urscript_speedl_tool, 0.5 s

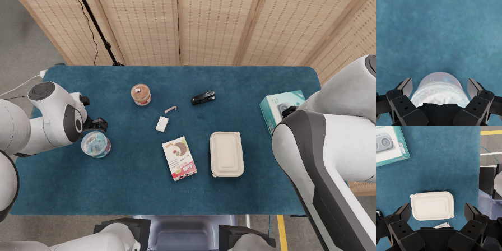R 273 540 167, 0 100 0, -7 0 -100, 85. L -386 794 285, 0 100 -1, 97 0 25, 85. Camera 855, 1 93 37, 100 -1 0

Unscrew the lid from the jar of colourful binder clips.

speedl(in_tool([0.000, 0.000, 0.000, 0.00, 0.00, 0.00]), a=5) # right
rq_move(0) # right
speedl(in_tool([-0.001, 0.000, -0.001, 0.00, -0.01, 0.00]), a=5) # left
rq_move(0) # left
